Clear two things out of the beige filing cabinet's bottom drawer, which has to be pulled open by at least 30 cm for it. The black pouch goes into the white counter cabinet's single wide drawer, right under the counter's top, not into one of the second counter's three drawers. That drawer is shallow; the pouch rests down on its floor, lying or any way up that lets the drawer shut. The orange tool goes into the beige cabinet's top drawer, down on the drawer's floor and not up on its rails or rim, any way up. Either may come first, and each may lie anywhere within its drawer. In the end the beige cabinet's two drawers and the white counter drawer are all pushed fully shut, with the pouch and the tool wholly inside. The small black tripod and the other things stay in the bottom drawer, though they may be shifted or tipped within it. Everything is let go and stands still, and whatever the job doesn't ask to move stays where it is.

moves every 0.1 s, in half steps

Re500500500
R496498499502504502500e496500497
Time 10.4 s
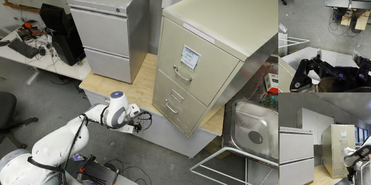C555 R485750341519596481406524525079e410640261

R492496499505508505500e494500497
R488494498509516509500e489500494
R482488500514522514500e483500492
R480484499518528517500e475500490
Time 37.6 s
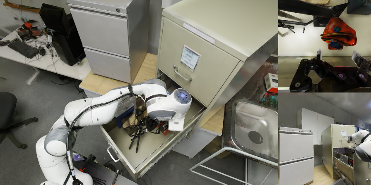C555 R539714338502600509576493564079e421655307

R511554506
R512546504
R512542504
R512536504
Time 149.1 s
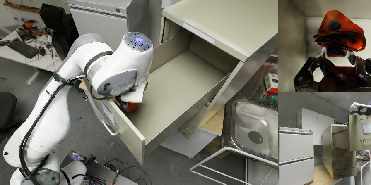C555 R487647338490599514575498566056e414642275

R491502493
R493502495
R497502495
hold
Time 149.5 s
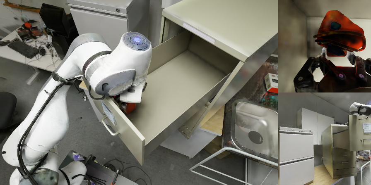C555 R486647337490599513575499566056e413642275

hold
hold
hold
R500500500500500500517
R500500502500500500517
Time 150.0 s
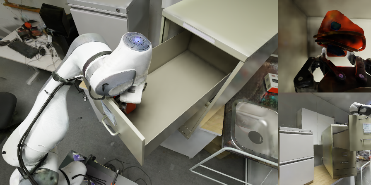C555 R486647337489599513575499566058e414642275

R509478493500500500517
R516456486500500500511
R548432501511500491500
R580418521525502483500
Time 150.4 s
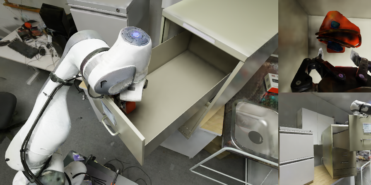C555 R488642335492599514574496567072e419642274

R601416542536504477500
R615418560542504472500
R611420576545504468500
R599420584543504466500
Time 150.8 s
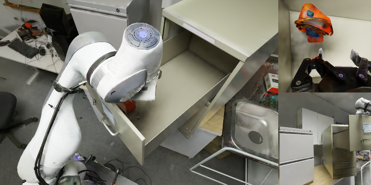C555 R504630341506594533573473563072e428643271

R568414594541502463500
R536408604542498461500
R491406610538498461460
R461412606530500460460
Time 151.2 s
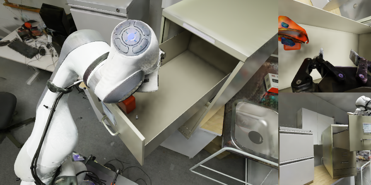C555 R509617353517583553566450556069e426643271

R449434590517504464460
R447452575510508469460
R453464564508508473460
R476480543507508481460
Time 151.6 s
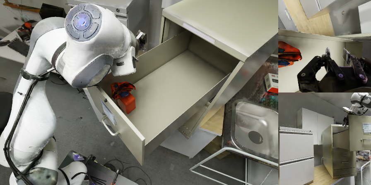C555 R496604367528574562557435551030e412642276

R478480539508506483465
R474474543510504483474
R463466551513504482483
R470474542508504483491
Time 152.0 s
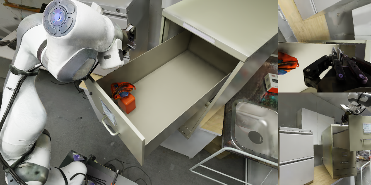C555 R489599373533568565552429548000e404642279

R458474541508506483500
R450474540510506485500
R440470542512508486500
R455478534510508487500
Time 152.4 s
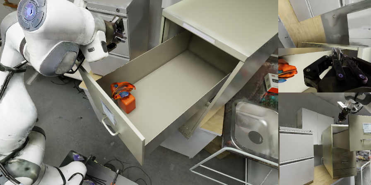C555 R481595377537564567547425546000e398643281

R448484525509514491500
R439486518511518493500
R428486512513520494500
R444488508511518493500
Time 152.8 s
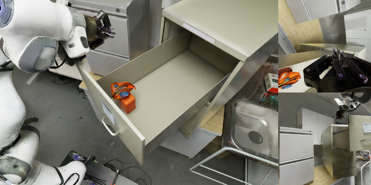C555 R471592381542561567546422542000e390645283

R442498496508522497500
R439506486508526501500
R431510476508528503500
R442512478508524503500
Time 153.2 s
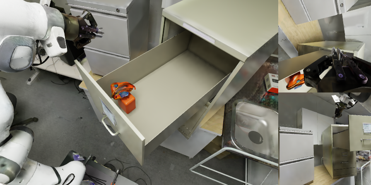C555 R458591380550559564549420535000e379649284

R442522468505526507500
R441530458503530508500
R437536447502532512500
R452528455501526508500
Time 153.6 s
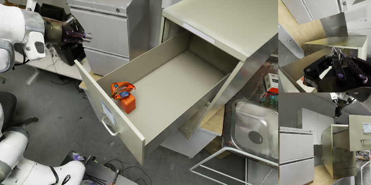C555 R448594375555560558555422529000e370653285

R453532447501528510500
R454536439501532510500
R451540431500536512500
R462532440501530510500
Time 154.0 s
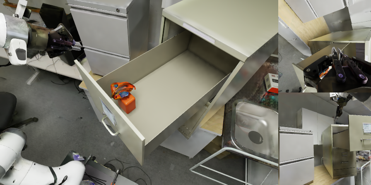C555 R439598369558564551562425523000e364657285

R462534436501532508500
R463538430503534510500
R461544420503538510500
R469534433503530508500
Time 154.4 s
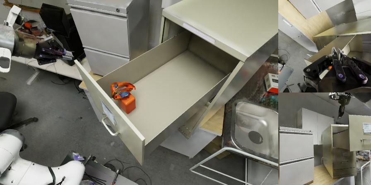C555 R431603361561567543568429515000e358662285

R476538428505532507500
R483542419507534507500
R487548407507538507500
R491540422507532505500
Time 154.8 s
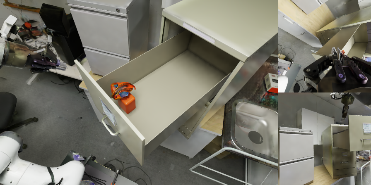C555 R427608351563569535572431505000e352667285

R507542422510530501500
R525544419514530498500
R539550407517530496500
R539540423515526496500
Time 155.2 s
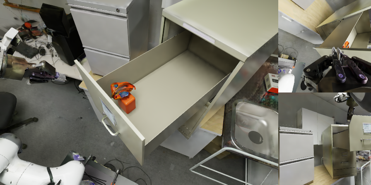C555 R428614342566568531573432494000e346674285

R551538426515524492500
R561536426518524488500
R572538419518524486500
R562532430516520488500
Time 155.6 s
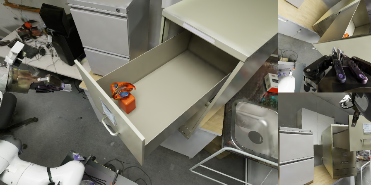C555 R434619334570565530571432483000e341681285

R570528445512520488500
R582524461510518487500
R583516483508516489500
R581508501503512490500
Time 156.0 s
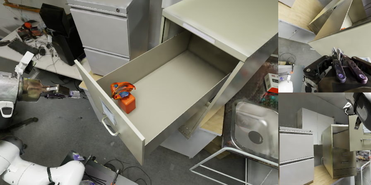C555 R440623330573562529569431476000e339686287

R567502511503508492500
R555496512503506492500
R547492511503504494500
R543490508503504494500
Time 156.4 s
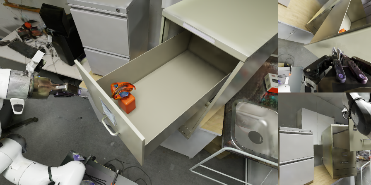C555 R447624333574561527567430474000e340686290

R543490510503504494500
R545490510503504494500
R552488515503504494500
R563488525503504494500
